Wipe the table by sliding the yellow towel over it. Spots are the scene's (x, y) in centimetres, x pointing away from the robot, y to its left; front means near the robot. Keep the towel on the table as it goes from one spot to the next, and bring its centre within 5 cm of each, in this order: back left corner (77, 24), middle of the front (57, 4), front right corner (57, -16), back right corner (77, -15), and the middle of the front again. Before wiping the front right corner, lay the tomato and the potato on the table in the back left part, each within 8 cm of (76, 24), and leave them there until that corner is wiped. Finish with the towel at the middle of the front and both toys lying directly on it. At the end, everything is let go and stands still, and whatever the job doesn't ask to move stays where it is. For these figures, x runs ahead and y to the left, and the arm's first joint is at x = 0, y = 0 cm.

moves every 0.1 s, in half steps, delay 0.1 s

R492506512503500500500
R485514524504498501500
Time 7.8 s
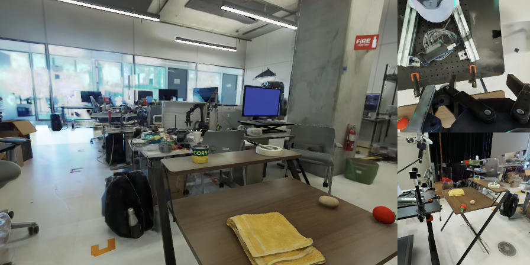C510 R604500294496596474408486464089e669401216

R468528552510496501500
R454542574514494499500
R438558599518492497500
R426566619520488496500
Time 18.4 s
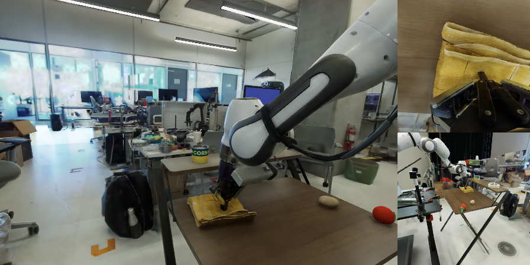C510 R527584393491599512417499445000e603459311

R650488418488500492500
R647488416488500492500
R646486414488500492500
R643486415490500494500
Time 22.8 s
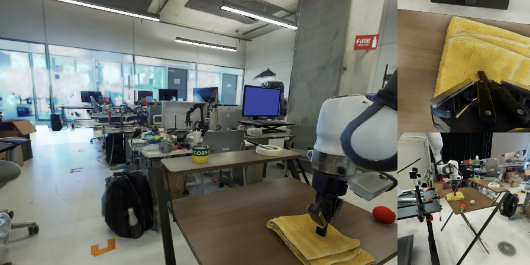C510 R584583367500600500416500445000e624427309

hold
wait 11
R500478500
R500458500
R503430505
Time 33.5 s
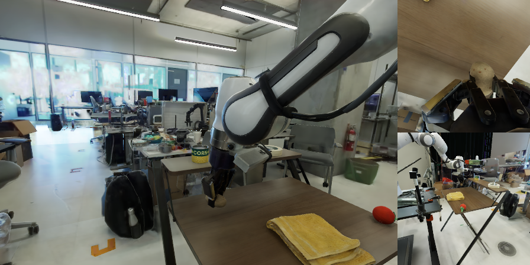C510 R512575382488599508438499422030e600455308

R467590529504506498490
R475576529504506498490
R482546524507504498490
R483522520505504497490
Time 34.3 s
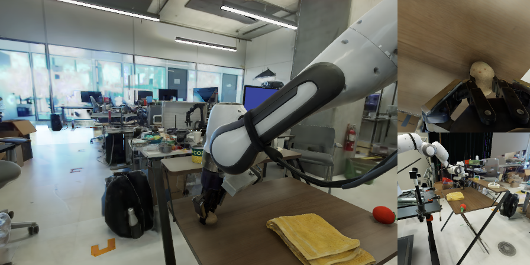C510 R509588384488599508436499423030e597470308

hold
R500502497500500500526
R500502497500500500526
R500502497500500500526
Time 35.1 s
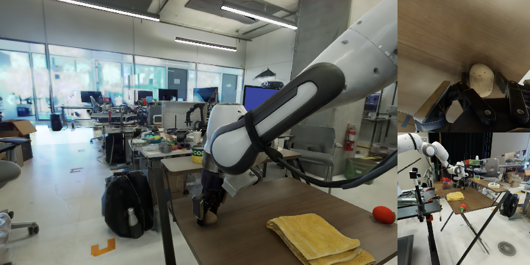C510 R510588384488599508436498423056e597469308

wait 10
R503476500
R505452497
R519416493
R536388489
R571394488498498496500
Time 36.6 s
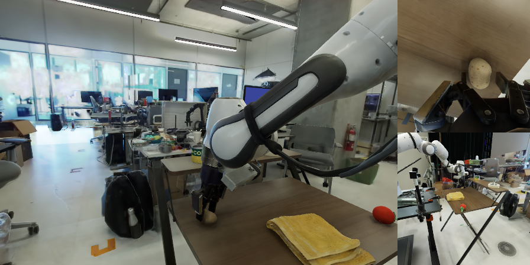C510 R509581385487599509437499423056e598463308

R604410490498496496500
R648446491497494495500
R679472491494494495500
R699488490494492495506
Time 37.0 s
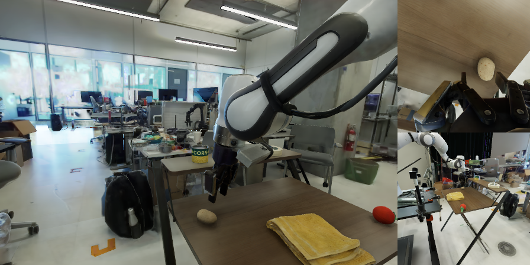C510 R523570387489599508438500421056e605448309

R703492488494492495506
R699488484495490496507
R693484482495490496500
R687482482497490497500
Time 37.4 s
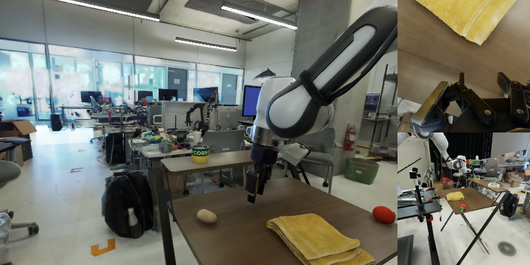C510 R553571390493600505441500419065e617437312

R683480484497490497500
R682482486497490497500
R681482487497490497500
R678484490498490499506
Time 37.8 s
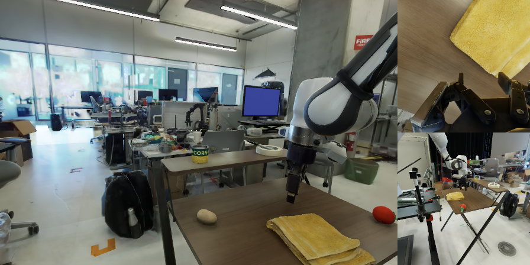C510 R582571391495600503444500417065e630429312

R675484493498488499506
R674484495500488497507
R673484496500488497500
R670486499500490497500
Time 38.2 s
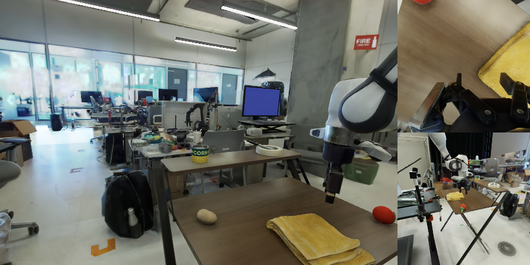C510 R610571392497600501448499414073e642425312

R669486501500490497500
R655488502501490496500
R642488501501490496500
R612490499501490496505
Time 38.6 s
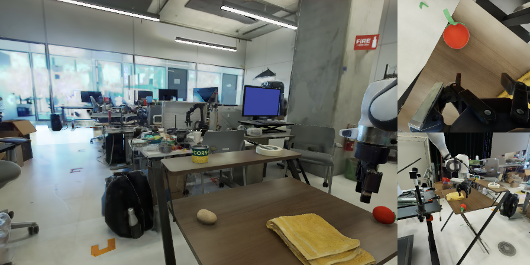C510 R635570393498600500451499413073e651423312

R589490498501492496505
R559490496500494497500
R539490494500494497500
R526490494500494497500
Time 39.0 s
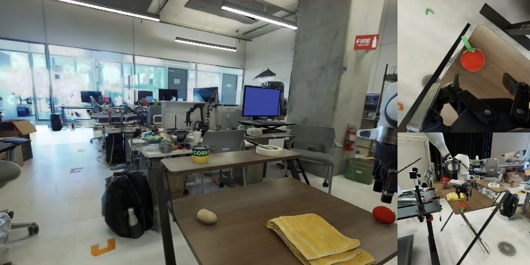C510 R646570394499600500453499412078e656423311

R522490496500496497500
R518490494
R515490495
R512490495
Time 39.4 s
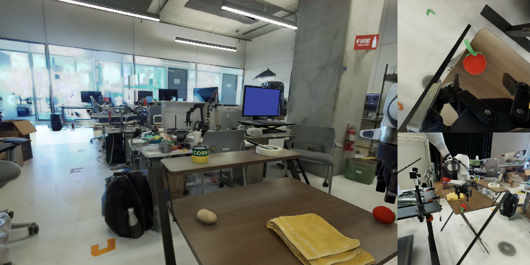C510 R647570394499600500453499412078e657423311

R511490494
R511490494
R511490494
R508492494
R502494494
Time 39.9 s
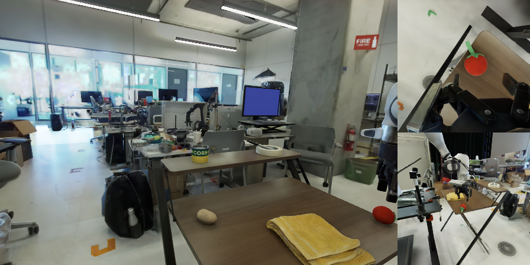C510 R649569394500600500454500411078e658422311

R498498496
R497500497
R496502499
hold
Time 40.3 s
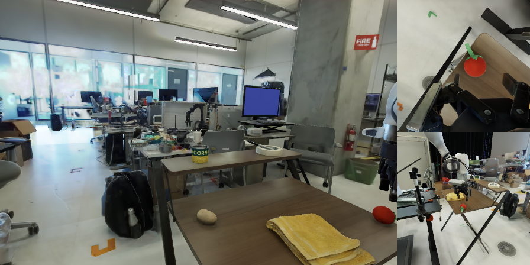C510 R649569393500600500455500411078e658422310

hold
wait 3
R502520507
R502538510
R504564511
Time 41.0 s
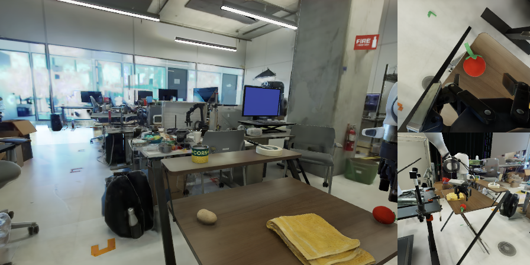C510 R649569393500600499455499411078e658423311

R504588517
R504596522
R505598528
R504584530
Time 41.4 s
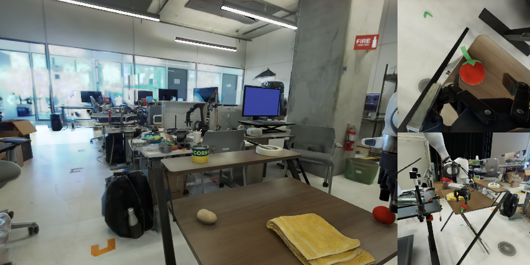C510 R649579391499600497454497411078e659428315

R502568531507500498500
R502544531507498498500
R502528528505498497500
R501518527505498497460
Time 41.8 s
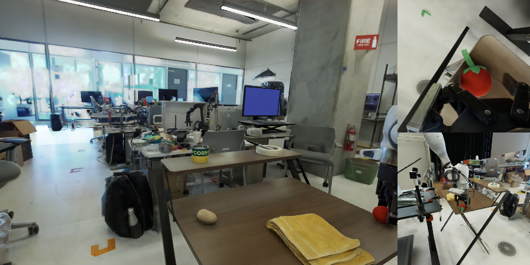C510 R649586391499600497454497411078e659433318

R502512525505500497460
R502512523505500497460
R501514520505500497460
R500514518505500497460
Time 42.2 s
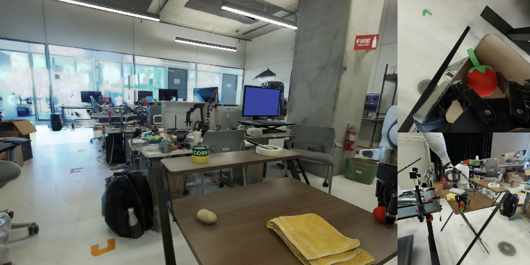C510 R649586393499600498455498411047e659434318

R500514513504500498460
R499494507501500498460
R500474503500500500460
R501446498500500500460
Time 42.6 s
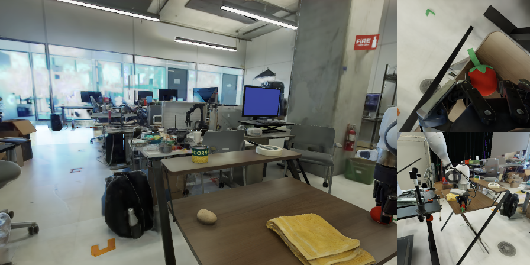C510 R649587395501600500455500411044e657434319

R502422491
R502408486
R500402476
R498416466493500502490
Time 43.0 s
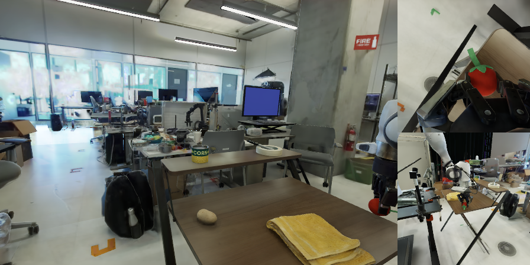C510 R650579399501600503455503411044e657431317

R496432462493500502490
R497452461492502503490
R497468461493502505490
R497476463493502505490
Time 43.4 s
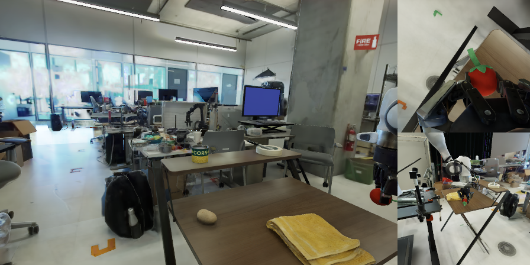C510 R650573398502600503455503411044e657426314

R497480463493502505490
R498480466493502505490
R498478469493502505490
R499478473495500503490
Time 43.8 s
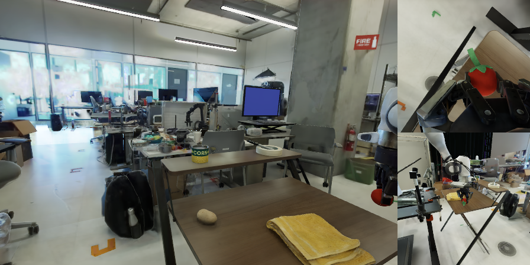C510 R649573396501600501454502411044e657425313

R500482482
R499490489
R500498494
hold
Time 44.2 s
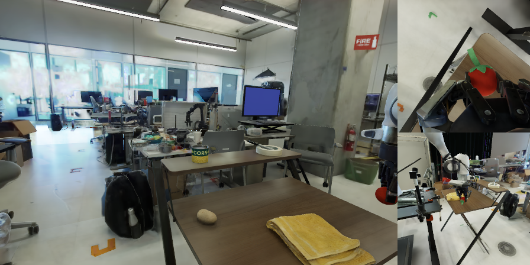C510 R649570394501600500454500411044e658423311

R500506503
R500506506
R500504506
R500504506
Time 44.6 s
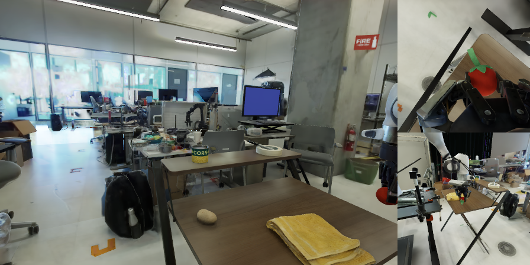C510 R649570393501600499455500411044e657422311

R500504506
R500504506
R500504506
R500504506
R489504506
R476504506502502501490
R441504507503504503490
R411504508503506503490
R369502508504510501490
R341502510506512502490
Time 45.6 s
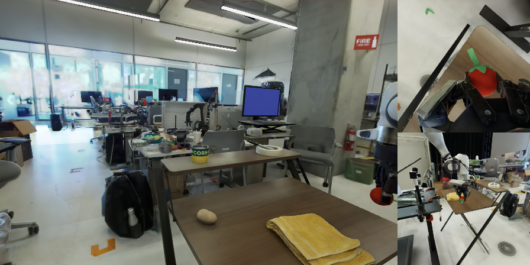C510 R640570393499600499454499411044e654423311

R322502510506512502490
R318504512507514504490
R319506513509514502490
R324506514509514502490
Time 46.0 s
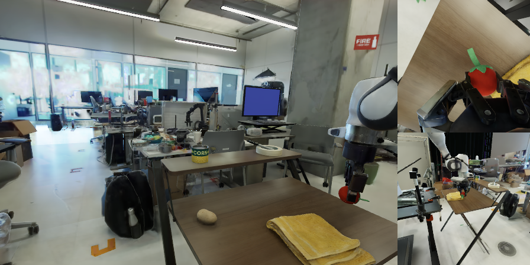C510 R612570392497600501451499413044e643424312

R325508515509514502490
R328508518507516504490
R328508518506516502490
R330510519507516501490
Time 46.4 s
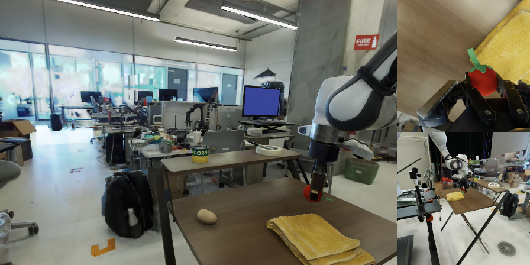C510 R585569392494600504446500416044e632428312

R330510516506514500490
R328510515504514498490
R327510517504514498490
R327510520506514500490
